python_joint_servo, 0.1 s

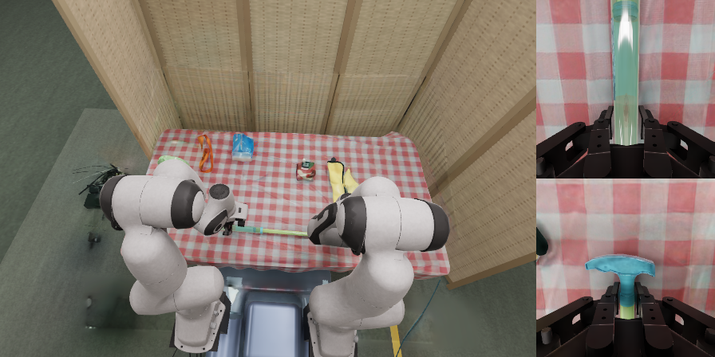R joints 3 6 -4 -168 3 174 42, 324 -258 29, 0 0 -100, -100 1 0, 17. L joints 15 9 -19 -166 26 174 16, 326 185 26, 0 -1 -100, -100 1 0, 26. Camera -136 -10 1214, 52 4 -85, 8 -100 1
right.servo_j([0.060, 0.110, -0.065, -2.933, 0.046, 3.040, 0.741])
right.gripper.move(0.017)
left.servo_j([0.256, 0.154, -0.325, -2.894, 0.446, 3.033, 0.279])
left.gripper.move(0.026)

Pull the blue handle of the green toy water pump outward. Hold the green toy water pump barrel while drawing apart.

right.servo_j([0.056, 0.123, -0.064, -2.926, 0.054, 3.045, 0.730])
right.gripper.move(0.000)
left.servo_j([0.260, 0.158, -0.330, -2.886, 0.439, 3.024, 0.283])
left.gripper.move(0.000)
